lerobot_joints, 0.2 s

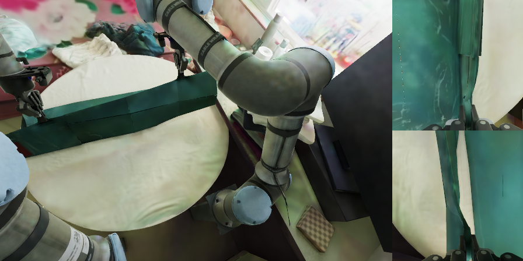R joints -76 -121 -63 -110 95 -75, 598 -263 219, -42 -2 -91, 91 -3 -42, 10. L joints -80 -115 -82 -96 94 101, 550 286 150, -40 -1 -91, -91 3 40, 9. Camera 87 -12 749, 37 -34 -86, -37 -91 20
{"right_j1.pos": -75.7, "right_j2.pos": -120.7, "right_j3.pos": -63.2, "right_j4.pos": -110.4, "right_j5.pos": 94.9, "right_j6.pos": -75.4, "right_grip.pos": 11, "left_j1.pos": -79.6, "left_j2.pos": -114.8, "left_j3.pos": -82.5, "left_j4.pos": -96.2, "left_j5.pos": 93.8, "left_j6.pos": 100.7, "left_grip.pos": 10}

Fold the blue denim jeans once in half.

{"right_j1.pos": -77.1, "right_j2.pos": -134.0, "right_j3.pos": -49.9, "right_j4.pos": -111.0, "right_j5.pos": 94.8, "right_j6.pos": -76.3, "right_grip.pos": 0, "left_j1.pos": -80.1, "left_j2.pos": -123.3, "left_j3.pos": -75.3, "left_j4.pos": -96.0, "left_j5.pos": 93.3, "left_j6.pos": 100.4, "left_grip.pos": 0}
